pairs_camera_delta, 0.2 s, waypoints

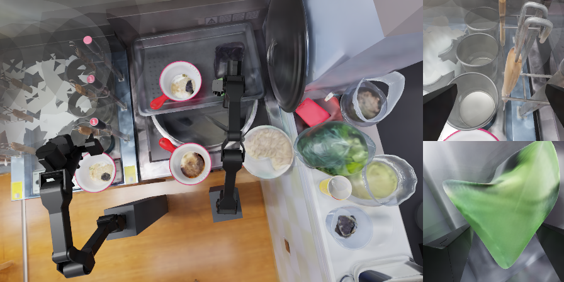R 92 -253 1098, 4 -25 97, 10 -96 -25, 61. L -491 -9 878, -15 -64 75, 98 -19 3, 85. Camera 1146, 0 -16 -99

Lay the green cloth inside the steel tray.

R: position x=+0 y=+1 z=-9 rotation rx=+0.0 ry=+0.1 rz=+0.0 grip=+25 | L: position x=+0 y=+0 z=+0 rotation rx=+0.0 ry=-0.1 rz=+0.0
